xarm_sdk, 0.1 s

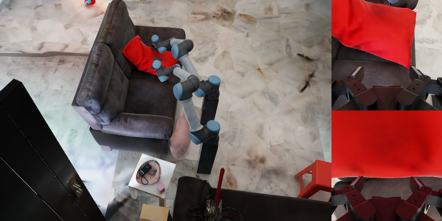R 593 -871 562, -7 -42 -90, 98 -20 1, 85. L 539 -395 766, 3 -57 -82, -100 -7 0, 85. Camera 253 1661 3057, 6 -56 -82, -99 -10 0
right.set_servo_cartesian([593.3, -870.9, 562.0, 179.3, 25.3, 78.3])
right.set_gripper_position(850)
left.set_servo_cartesian([539.1, -395.4, 765.6, 179.7, -35.1, -86.0])
left.set_gripper_position(848)

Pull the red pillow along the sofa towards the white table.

right.set_servo_cartesian([595.3, -849.7, 573.6, 179.5, 24.8, 78.8])
left.set_servo_cartesian([539.1, -395.3, 765.6, 179.8, -35.1, -86.0])
left.set_gripper_position(847)
